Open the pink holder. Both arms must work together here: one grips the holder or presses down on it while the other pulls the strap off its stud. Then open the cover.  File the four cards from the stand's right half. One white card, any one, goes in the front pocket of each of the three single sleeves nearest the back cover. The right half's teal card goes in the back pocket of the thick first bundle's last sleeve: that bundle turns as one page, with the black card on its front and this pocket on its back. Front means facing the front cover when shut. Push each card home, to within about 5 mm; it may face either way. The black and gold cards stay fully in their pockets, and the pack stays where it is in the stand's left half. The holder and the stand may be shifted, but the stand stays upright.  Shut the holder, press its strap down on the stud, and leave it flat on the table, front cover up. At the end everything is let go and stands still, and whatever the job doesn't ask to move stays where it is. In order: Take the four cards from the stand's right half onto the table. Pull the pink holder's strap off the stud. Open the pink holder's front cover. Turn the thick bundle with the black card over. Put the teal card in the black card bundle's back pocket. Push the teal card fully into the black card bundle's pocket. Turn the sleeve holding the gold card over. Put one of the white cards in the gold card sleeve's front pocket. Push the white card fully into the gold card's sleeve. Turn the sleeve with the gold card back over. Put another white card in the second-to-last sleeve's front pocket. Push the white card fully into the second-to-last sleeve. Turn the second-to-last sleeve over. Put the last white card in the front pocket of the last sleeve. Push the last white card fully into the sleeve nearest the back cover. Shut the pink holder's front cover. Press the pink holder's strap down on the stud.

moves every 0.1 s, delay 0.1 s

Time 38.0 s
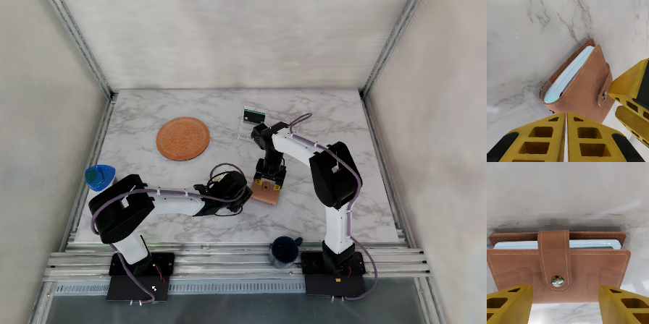C560 R522732357494597477595498468046 L506732350553573543556432547000

R496512501 L508504509504497497500
R496510501 L505505508503497497500
R496510501 L504506507503498498500
R496510501 L503506506503498498500
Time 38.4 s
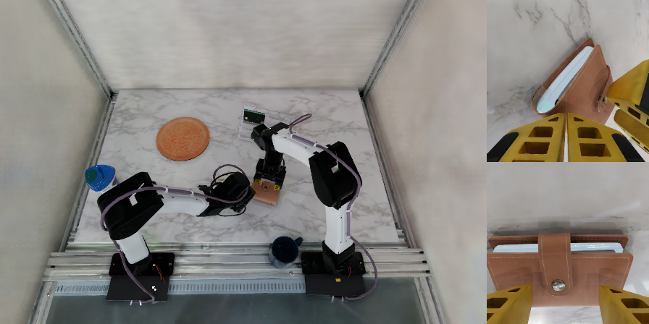C560 R521733357494597478595498468046 L508734351554572544555430546000

R497509501 L501507505503498498500
R498506501 L500508504502498499500
R499502501 L498508503
L496508502
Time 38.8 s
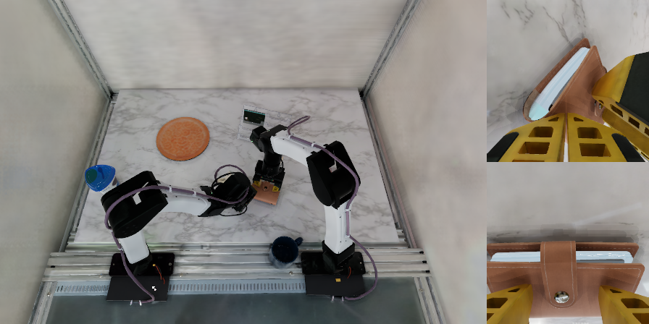C560 R521735357494597478595499468046 L510735352555570545553428545000

L496508502
L496508501
L495508502
L495508501
L495508501
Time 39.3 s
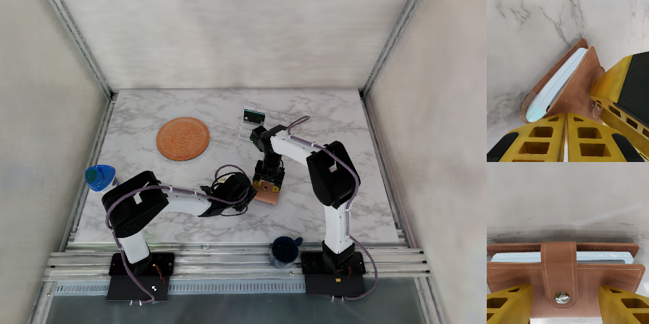C560 R521735357494597478595499468046 L510735353556569546552428545000

L494508500
L494508499
L494508498
R500500500500501500487 L494509498
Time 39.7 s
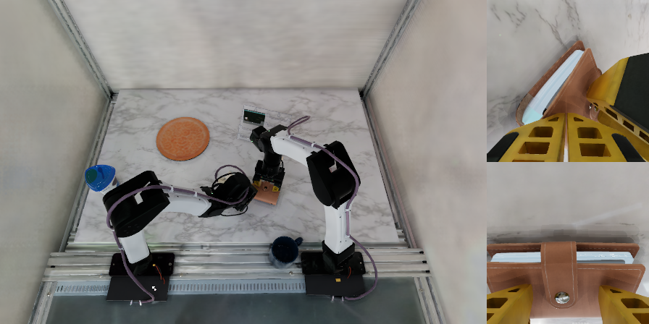C560 R521735357494597478595499468046 L511735353556568547551427545000

R500500500500501500487 L494508498
R501499499500501499492 L494508498
L494508498499499503500
R502500499 L495508498499500503500
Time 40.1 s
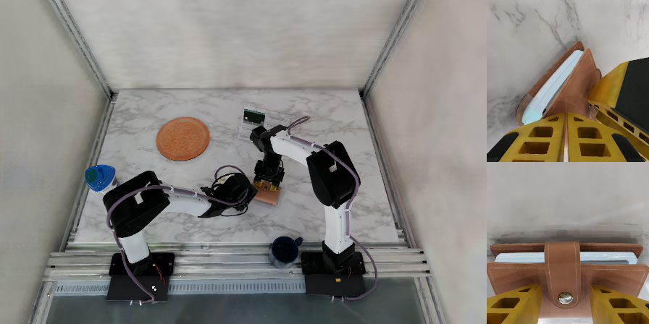C560 R520735357493597478595500468033 L511735353557567548551426544000

R502500499 L494508498498500503500
R502499499500500499489 L494508498498500503500
R502499499500500499489 L495508497498500503500
R502499499500500499494 L495509497498500503500
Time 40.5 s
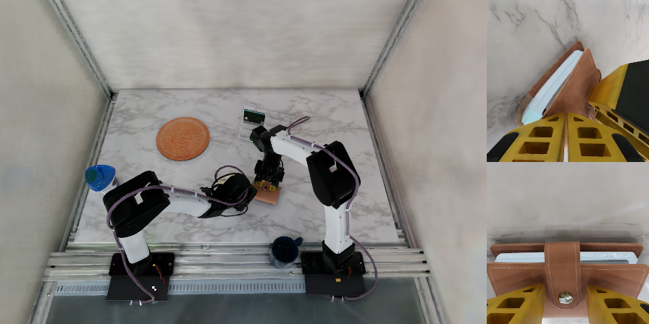C560 R520735357493597478595500467026 L511735353557567548551426544000

R502500499 L495508497498500503500
R502499499 L495508497498500503500
L495508497498500503500
R501499499500500500489 L495509497498500503500
R501499499500500500489 L495508497498500503500
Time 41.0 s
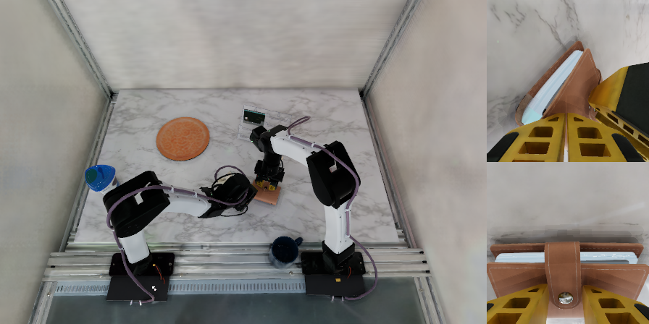C560 R520735357493597478595500467022 L511735353557567548551426544000

R501500499499500500491 L495508497498500503500
R501500499499500500492 L495509497498500503500
R501499499500500500492 L495508497498500503500
R502497500495500501490 L495508497498500503500
R502495500491500502490 L495508498498500503500
R502493501488499504490 L495509498498500503500
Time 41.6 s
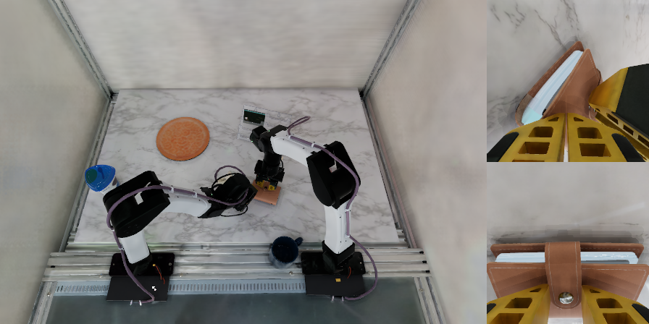C560 R520735357493597478595500467021 L511735353557567548551426544000

R501491501484499505490 L495509497498500503500
R502490502483499506490 L495508497498500503500
R502489502483499506490 L495509497498500503500
R502489503483499506490 L495508497498500503500
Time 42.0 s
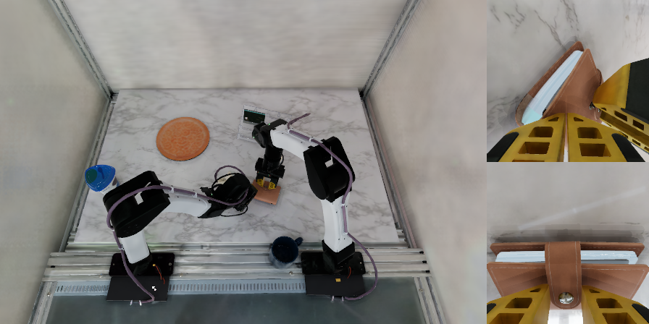C560 R520734358490593466595499468021 L511735353557567548550426544000

R502488503484500506490 L495508497498500503500
R502489503488500505490 L495509497498500503500
R502491502492500504490 L495508496498500503500
R502492502495500503490 L495508496498501503500
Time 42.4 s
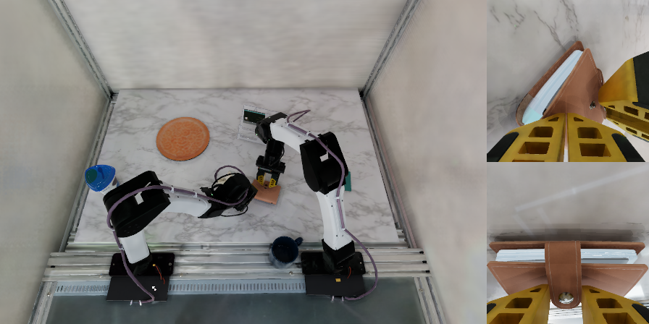C560 R520734358487588455595498469021 L511735354557567548550426544000

R502492502496500502490 L495508497498500503500
R502492502496500502490 L495508497498500503500
R502492502497501502490 L495508496498501503500
R502493501497501502490 L495508496498501503500
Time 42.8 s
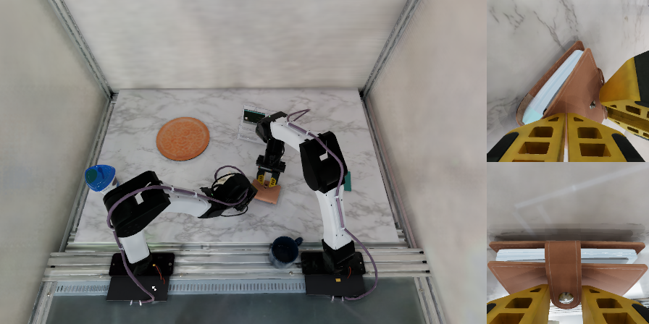C560 R520733358486587453595499469021 L511734354557567549550425544000

R501494500 L495508496498501503500
R501496500 L495508496497501504500
L495508496497501504500
L495508495497501504500
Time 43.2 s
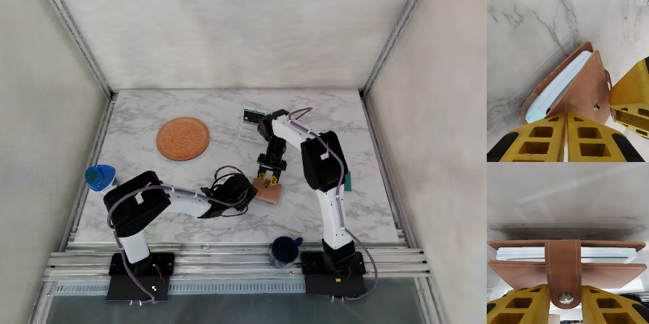C560 R521731359484586451595499468021 L511735354557566549550425544000

L495508495497501504500
R500500500500500500514 L495508496497501504500
R500500500500500500511 L495508496497501504500
R500501500500500500508 L495508495497501504500
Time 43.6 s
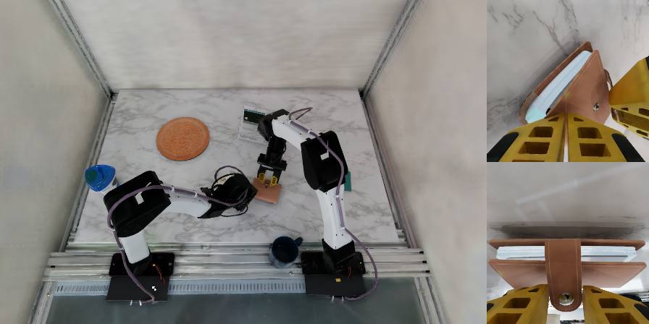C560 R521731359484586451595499468027 L511735354557566549550425544000

L496507496498501503500
R499501499 L496507496498501503500
R499501499 L496507496498501503500
R499501499500500500519 L495508496497501504500
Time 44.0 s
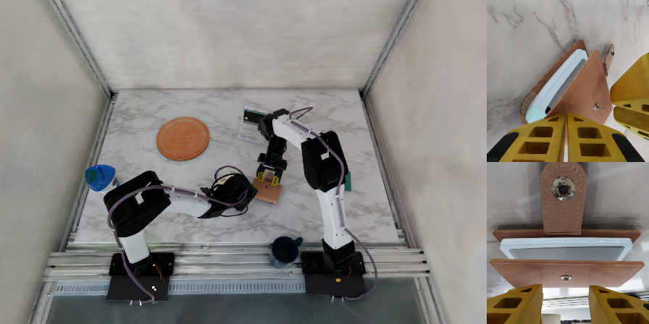C560 R521731359484586451595500468031 L511735354557566549550425544000

R499501499500500500519 L495508495497501504500
R499501499500500500511 L496508495497501503500
L496507496498501503500
L496507496498501503500
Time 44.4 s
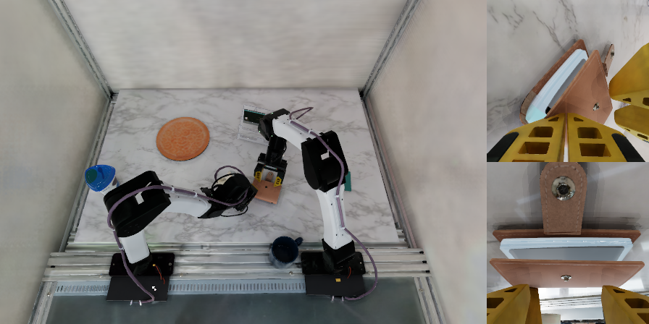C560 R521731359484586451595500468050 L511735354557566549550425544000

L496507496498501503500
R504492496508500498518 L490491495499505505500
R507483494515501497518 L484475494500508507500
R510479495522503502517 L475467493503515510500
R507473504530504509508 L470459494505520510500
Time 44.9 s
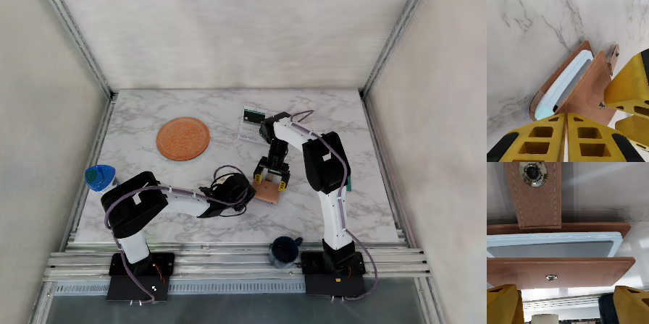C560 R523731355485587452595498467069 L508734353554570547555429543000

R506478511533506517511 L472454495508524508500
R505485515534508523507 L474454493510527506500
R504490519534509528508 L475455491510529506500
R501489522535508532505 L476456491510530506500
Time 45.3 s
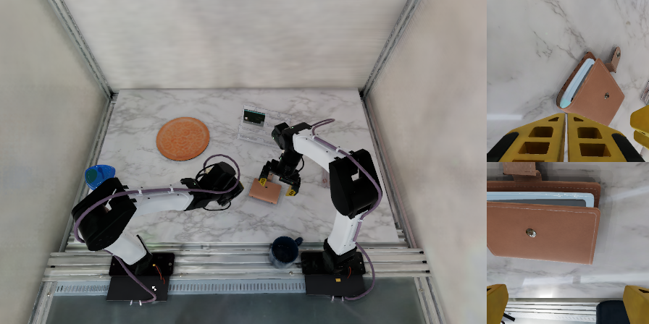C560 R528725350471592474591518463081 L496726353552575541570436531000

R496486525537507534506 L477454491511530506500
R494483527538505535500 L479451491511531505500
R493482527538504535506 L481445494513531503500
R494481527539504534500 L482441496514531502500
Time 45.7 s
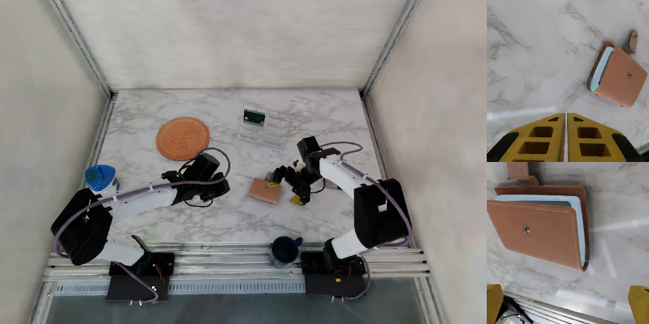C560 R531727348445584498577550460089 L485722351549581531583445511000

R491489526534502527500 L491450495512525499500
R489496526530500521500 L500459495509518496500
R489491527525499514500 L507467495507513494500
R492487526521499509500 L509467500507508492500
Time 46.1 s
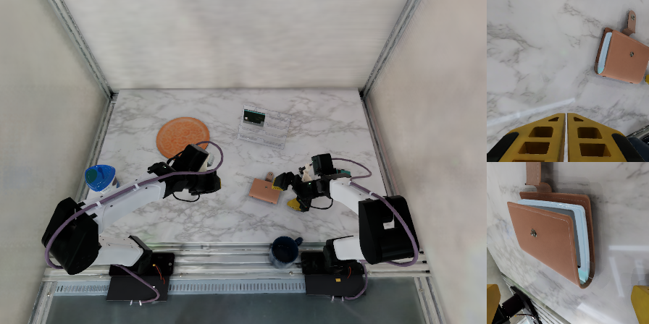C560 R531730348428568515561572468092 L479716349549583525587451494000

R495487522516500506500 L510465504508506491500
R497488518512500504500 L511464506508505490500
R497490515510500504500 L510467506508504491500
R498490513509501503500 L507477504505502494500
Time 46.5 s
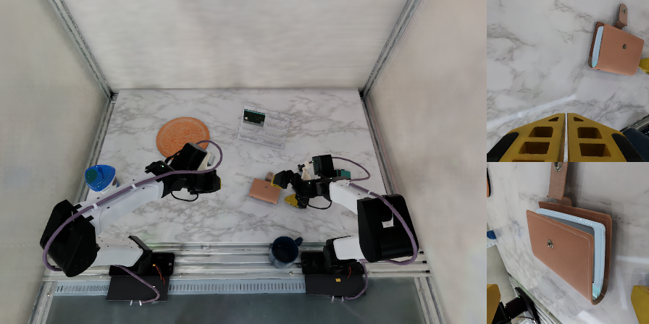C560 R530729351425564520558577474092 L480712349553581525585448488000

R498491512509501503500 L504490502502501497500
R499493510507500502500 L502499501
R499493508506500501500
R499494507505500501500 L500502501
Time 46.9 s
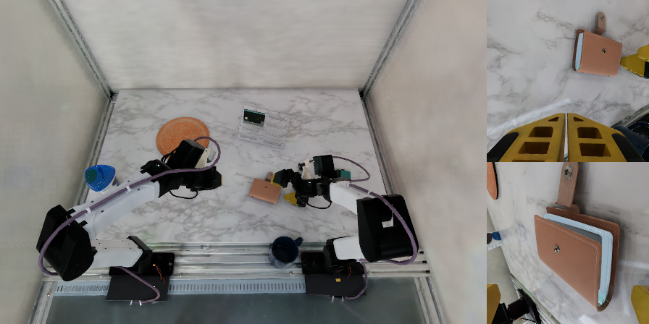C560 R529728353424561523557579477092 L481707350557578526582445485000

R499495504504500500500 L500502502
R500497502 L500501502
R500498500
hold
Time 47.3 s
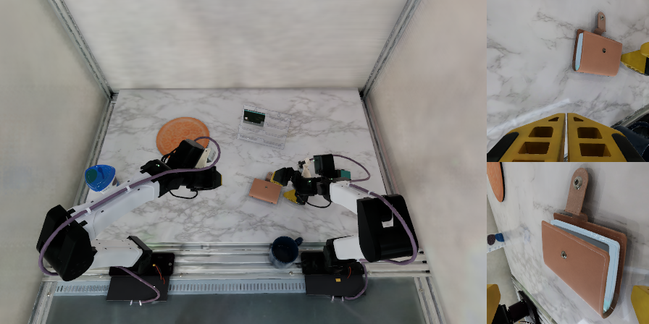C560 R529727355424560525556580479092 L481707350557578526582445485000

hold
hold
hold
R500502499
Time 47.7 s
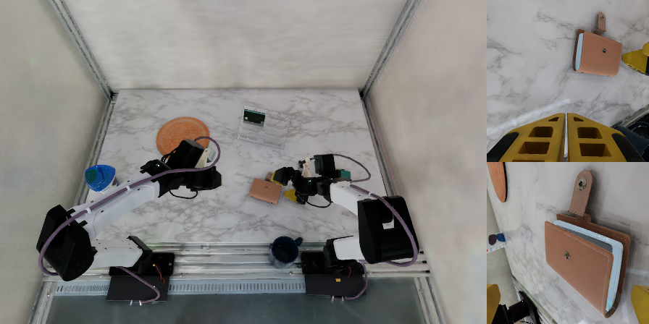C560 R529727355424559526556581480092 L481707350557578526582445485000

R500502499
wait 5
R497501503
R492502507499499499500
R489502511
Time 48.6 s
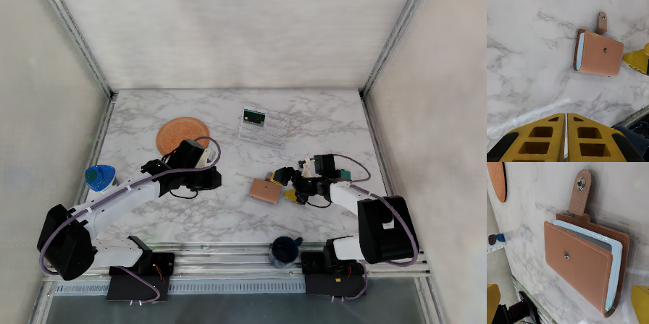C560 R529727355424559526556580480092 L481708350557578526582445485000

R486501515500498499500
R489491517
R493481517504500500500
R496476514504500501500
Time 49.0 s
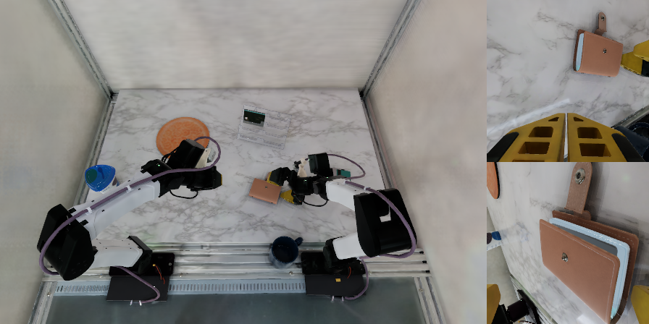C560 R526728355424561522557579478092 L481708350557578526582445485000

R497475509
R490484509
R483495510
R480492504499500496500
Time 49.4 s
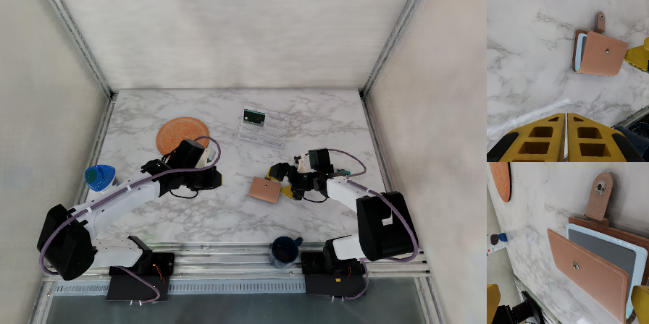C560 R525724357424560524557580480092 L481707350557578526582445485000

R480484502499500492500
R482480501498501486500
R485479498496502481500
R487486492494503477500
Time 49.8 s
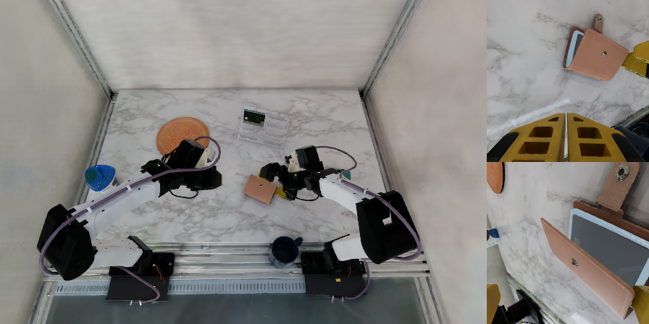C560 R518722355428567520564575480092 L481707350557578526582445485000

R489495487492504474500
R491501481491505474500
R492506478491505474500
R494513476491506475500
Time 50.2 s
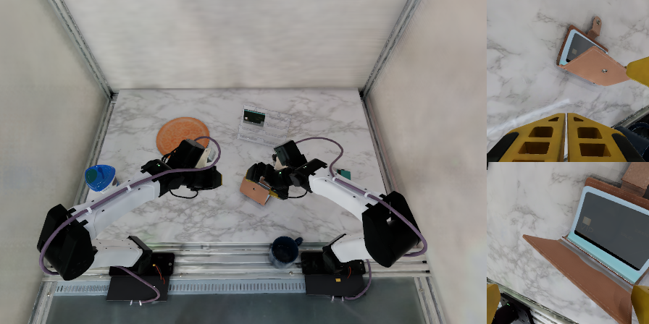C560 R510718350443580516578560480092 L481707350557578526582445485000

R495517475491506476500
R497519476492506478500
R498519478494506480500
R499522480495506482500
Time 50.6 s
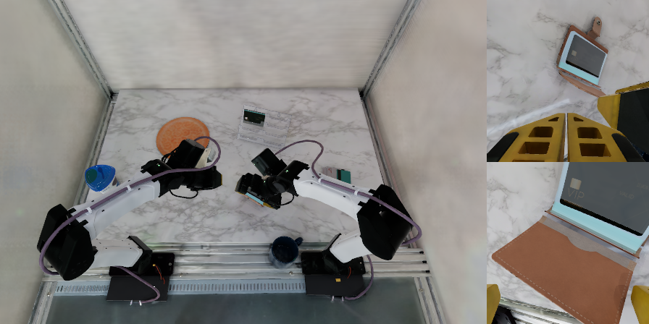C560 R506722341459591510587542476092 L481707350557578526582445485000

R500522483497505484500
R501517491498505488500
R502515495499504490500
R503515498499504491500
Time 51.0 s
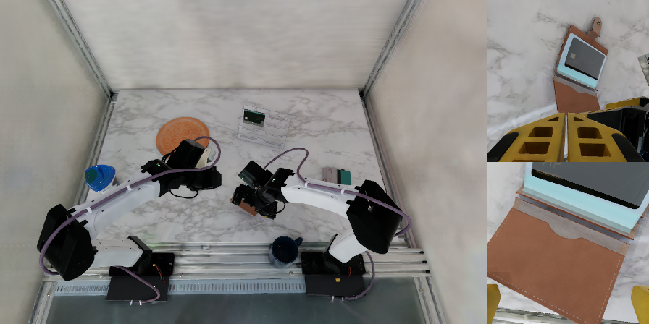C560 R504728334469595507591531473092 L481707350557578526582445485000

R502516497499503492500
R502516497499502492500
R501514498500501493500
R502514500501501494500
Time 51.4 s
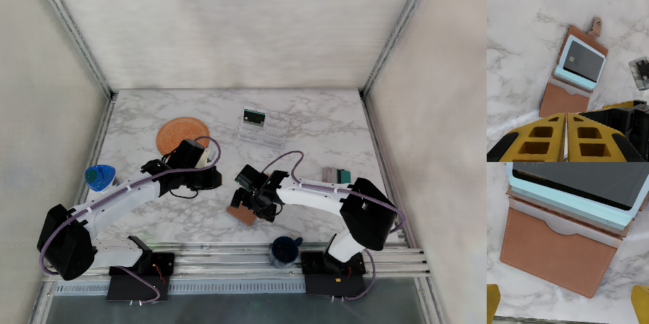C560 R504731333474596505592527471092 L481707350557578526582445485000

R502514501501501495500
R502515502501501496500
R503517501501501495500
R504515501501501495500
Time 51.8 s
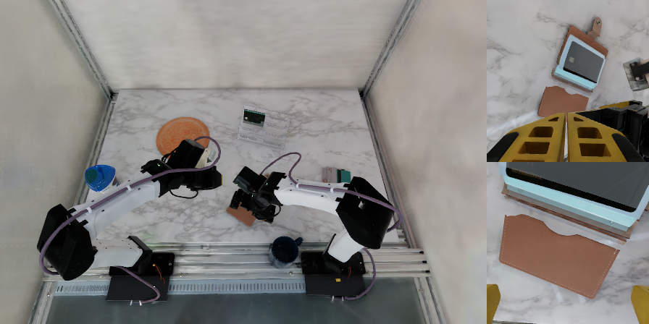C560 R504733332475597506592526471092 L481707350557578526582445485000

R504512501501501496500
R504509501501501496500
R504508501500501496500
R504508501500501496500
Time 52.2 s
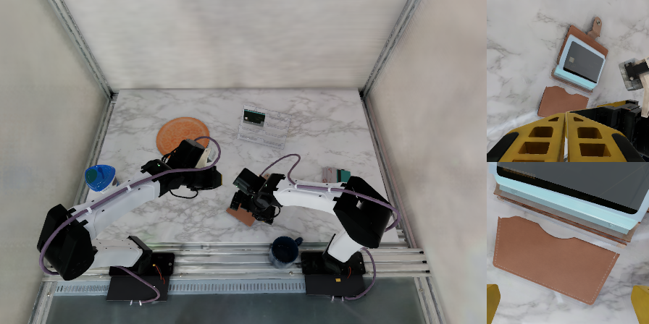C560 R504734332475597506592526471092 L481707350557578526582445485000

R504508501500501496500
R503507501501500496500
R502504501501500497500
hold
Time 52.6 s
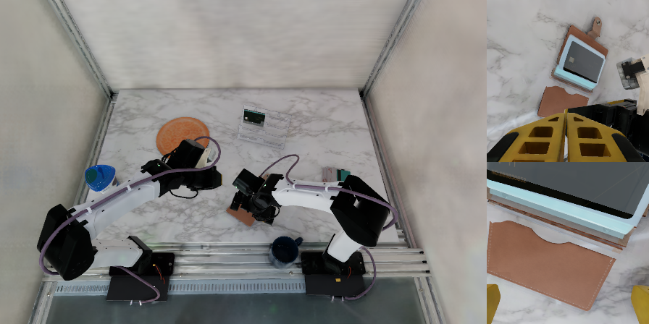C560 R504736332477597506593523470092 L481707350557578526582445485000

hold
hold
hold
hold
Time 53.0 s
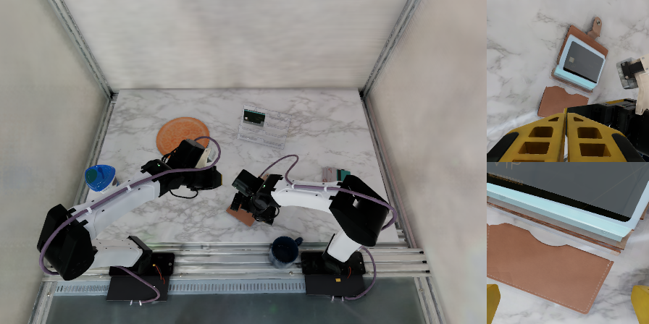C560 R505736333479597507593523470092 L481707350557578526582445485000

R500482501500496499500
R501465503501493499500
R502461509504481498500
R506464512506469496500
R512474513508459494500
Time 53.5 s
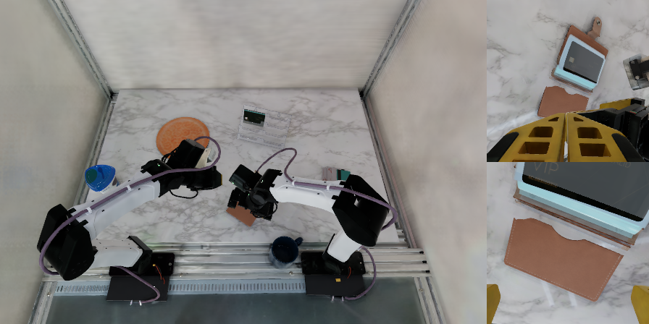C560 R502730334478597507595523479092 L481707350557578526582445485000

R515480516509454493500
R514485517509450492500
R513487518510448491500
R512489518510447491500
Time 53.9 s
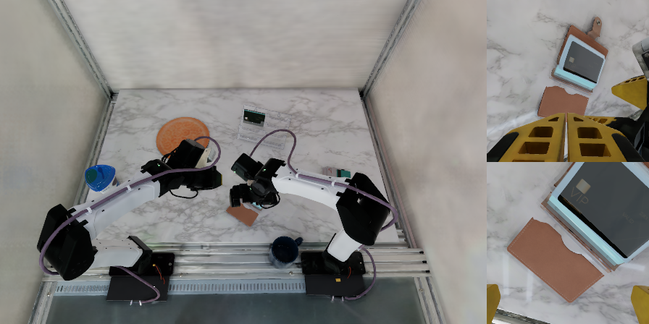C560 R505725340480598507596518520092 L481707350557578526582445485000

R513491518509446491500
R513491519509446491500
R512490520510446491500
R509492513507460493500
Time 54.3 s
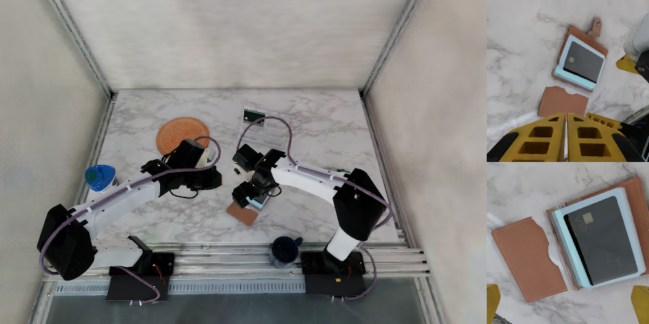C560 R507723346484598508576507565092 L481707350557578526582445485000

R507494507504475495500
R505495502501486497500
R504496502500493498500
R503495502499496499500
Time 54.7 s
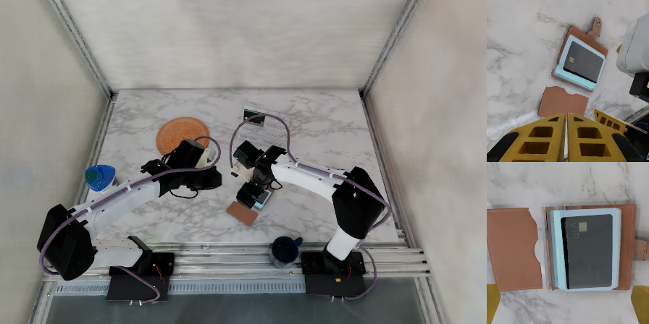C560 R508723348486599510557500582092 L481707350557578526582445485000

R503495502
R502496502
R502498500
hold
